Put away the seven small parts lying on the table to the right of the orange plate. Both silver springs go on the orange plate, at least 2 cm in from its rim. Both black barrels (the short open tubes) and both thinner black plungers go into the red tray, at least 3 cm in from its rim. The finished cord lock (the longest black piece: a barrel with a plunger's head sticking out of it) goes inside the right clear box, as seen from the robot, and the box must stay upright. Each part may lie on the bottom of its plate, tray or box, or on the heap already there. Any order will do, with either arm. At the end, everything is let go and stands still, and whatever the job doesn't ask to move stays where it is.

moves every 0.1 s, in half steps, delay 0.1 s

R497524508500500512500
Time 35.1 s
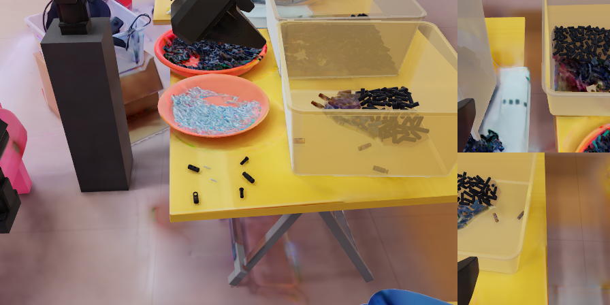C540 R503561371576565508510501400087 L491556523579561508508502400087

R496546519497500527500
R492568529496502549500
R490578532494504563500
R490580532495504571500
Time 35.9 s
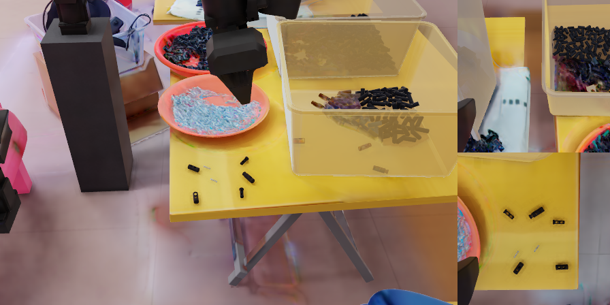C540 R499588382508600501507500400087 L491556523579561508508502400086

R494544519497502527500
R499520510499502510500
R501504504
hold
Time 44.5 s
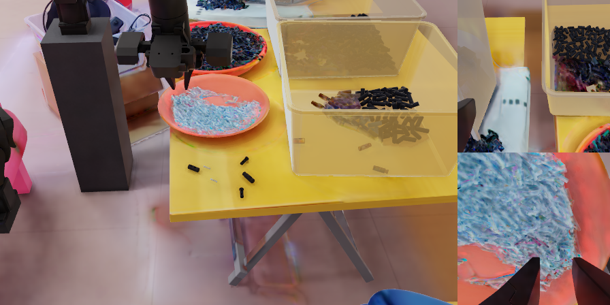C540 R475615424504599515400503508018 L491556523579561508508502400086

R487504367510506501500
R487504367508506501500
R501508369508504501500
R516510371508504501500
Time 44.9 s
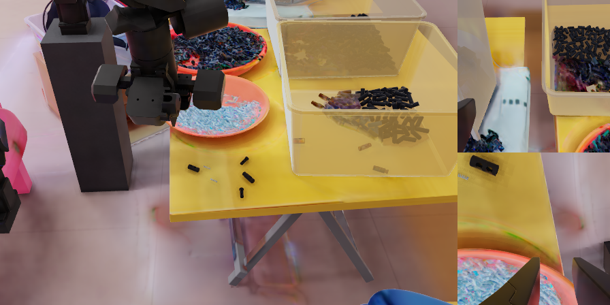C540 R472616394504597523401501513018 L491556523579561508508502400086

R559514398508504501500
R595522423506504501500
R615524457506504499500
R618524475
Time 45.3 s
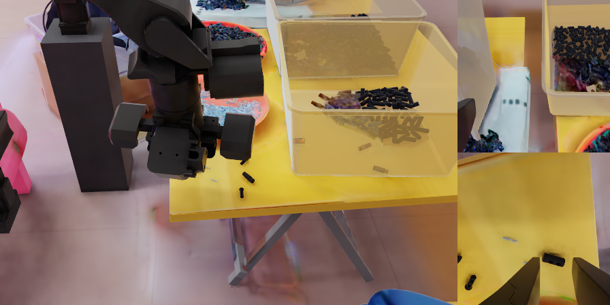C540 R488620377504596529401499516018 L491556523579561508508502400086

R591518490
R567512491
R529508494
R510502499
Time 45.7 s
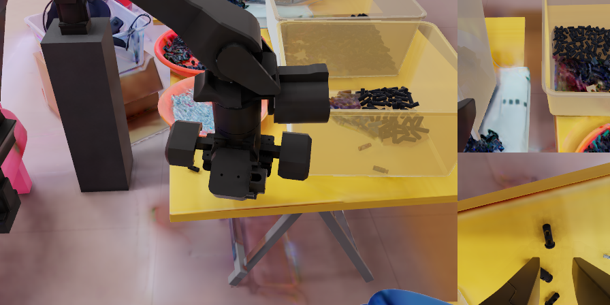C540 R502623376504596529401499516018 L491556523579561508508502400086

hold
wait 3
R502512500
R500524502500502500500
R500528500
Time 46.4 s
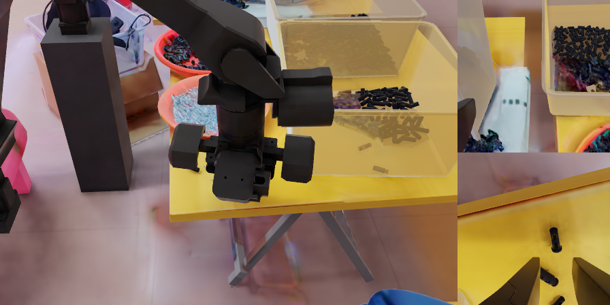C540 R502624376504595529401499516018 L491556523579561508508502400086

R500522500
R500516500
R500514500
R498510498500500502495
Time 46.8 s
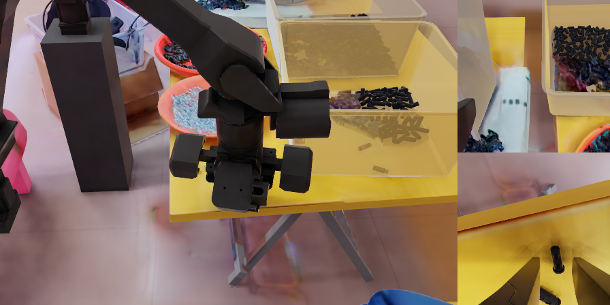C540 R502628376504595529401499517018 L491556523579561508508502400086

R500506500500500500495
R500504500500500500493
R496504501500500502495
R500502500500500502495
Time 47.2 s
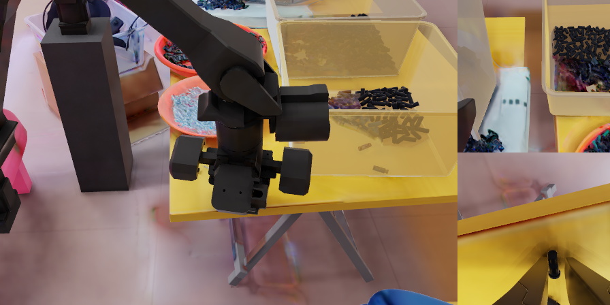C540 R502629376505595530402499517007 L491556523579561508508502400086

R498502500500500502496
R500494500
R498484500
R498470500500500500506
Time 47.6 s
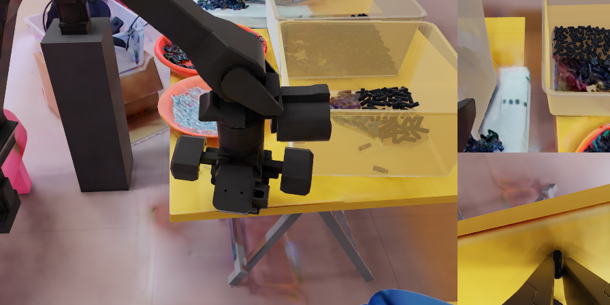C540 R502628376504595530402499517004 L491556523579561508508502400086

R502460500
R502466500
R502476500
R500488500
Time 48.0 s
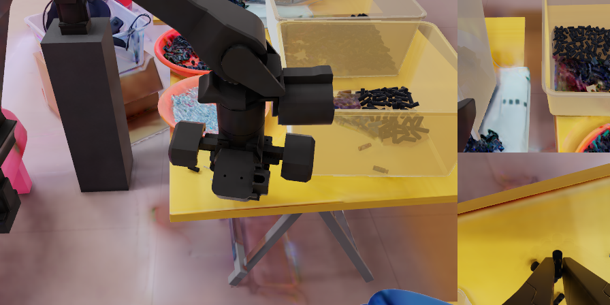C540 R502623376504595530402499517004 L491556523579561508508502400086

R502494500
hold
hold
R472492506
R443486509
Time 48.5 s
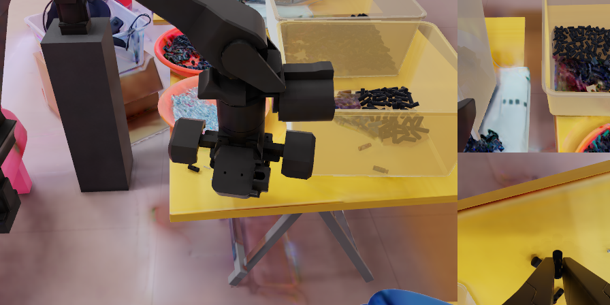C540 R501621376504595530401499517004 L491556523579561508508502400086

R407480528
R389476543
R405478577
R433482604
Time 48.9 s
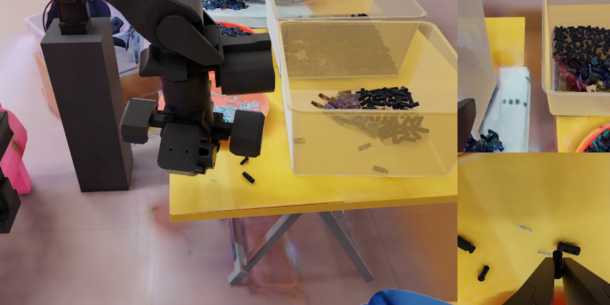C540 R481616385504596529401499517004 L491556523579561508508502400086

R466488623
R484492629
R495496634498502500500
R497496633494502499500
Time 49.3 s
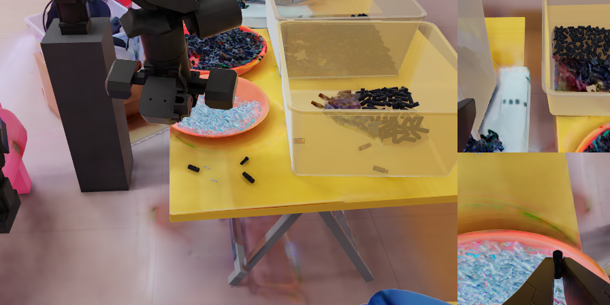C540 R477615407504596528401499517004 L491556523579561508508502400086

R497496633492502499500
R497494631492504499500
R497496631490504501500
R499496631490504501500
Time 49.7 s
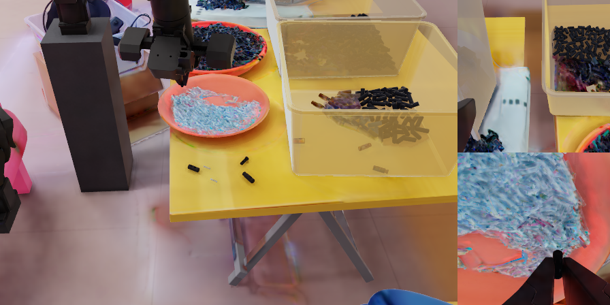C540 R476615434505598522402501518004 L491556523579561508508502400086

R499498631490502499500
R497500631490502499500
R494516622492502499500
R490530612494504501500
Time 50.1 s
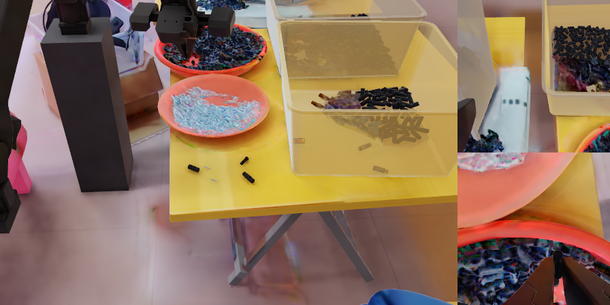C540 R476616460505599514402502519004 L491556523579561508508502400086

R492538578
R492536547
R498520518500500500519
R499504508500500498519
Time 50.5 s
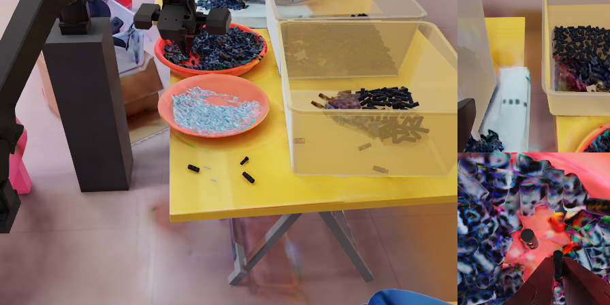C540 R474624474505599511402502520007 L491556523579561508508502400086

R500496502500500498512
hold
hold
hold
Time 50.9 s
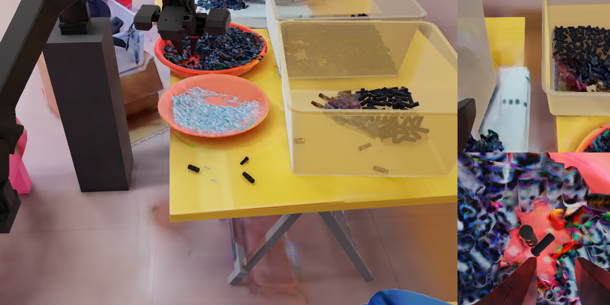C540 R474624474506599511402503520021 L491556523579561508508502400086

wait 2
R506480481
R511462464500504500500
R517460425502514498500
R519468397505522495500
R521484380507530493500
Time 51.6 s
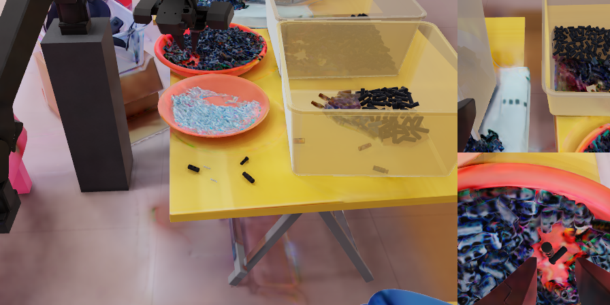C540 R476617464507599512404504526021 L491556523579561508508502400086

R521494378509534491500
R518502377511538491500
R518504377513540490500
R518502377513542492500
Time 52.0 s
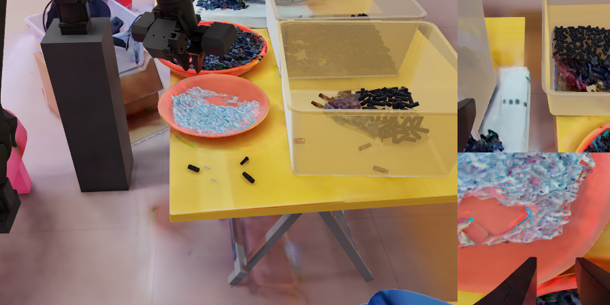C540 R480615439517597515413507549021 L491556523579561508508502400086

R518502377515542492500
R521502378515540492500
R521504380517536492500
R536512386515534494500
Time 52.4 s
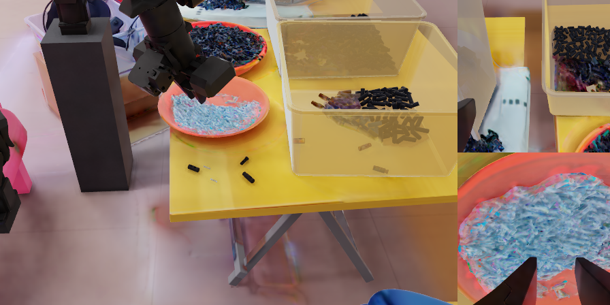C540 R484615415528594518432506573021 L491556523579561508508502400086

R553520394515530494500
R573526422513522494500
R581532443510518497500
R567526471506508497500
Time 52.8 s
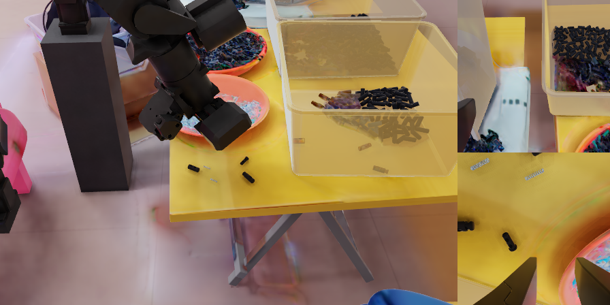C540 R495619396535591521447501585021 L491556523579561508508502400086

R550520483
R524512497
R508504499
hold
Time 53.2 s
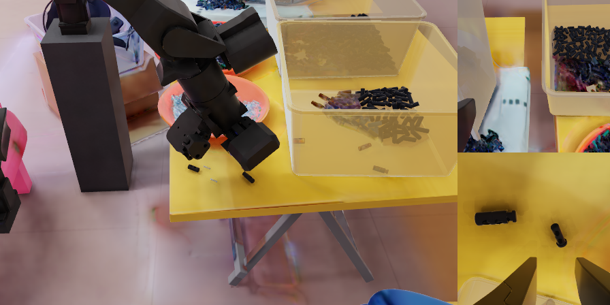C540 R503623393536590522449500586021 L491556523579561508508502400086

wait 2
R500510502500502500500
R499524504500504500500
R498526502
R500520500
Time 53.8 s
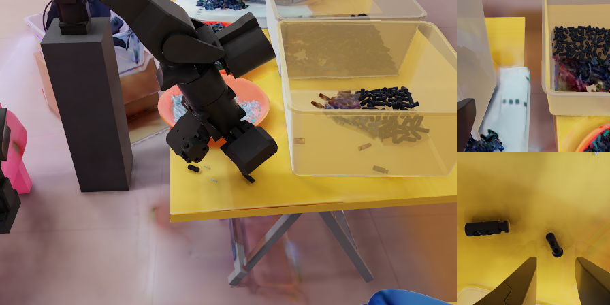C540 R503627393537590522451499587021 L491556523579561508508502400086

R500516500
R500514500
R500508500500502500495
R498506500500502500495
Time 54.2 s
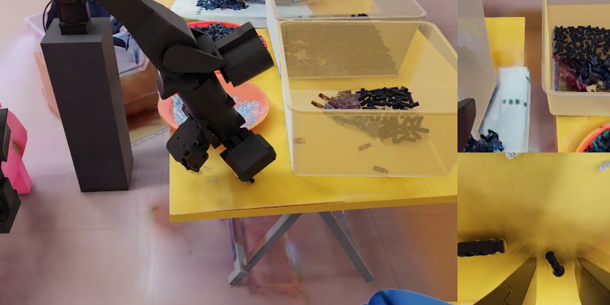C540 R503629393537590522451499587020 L491556523579561508508502400086

R500504500500500500492
R500498500500500498495
R498502500498500500495
R498504500500500502495
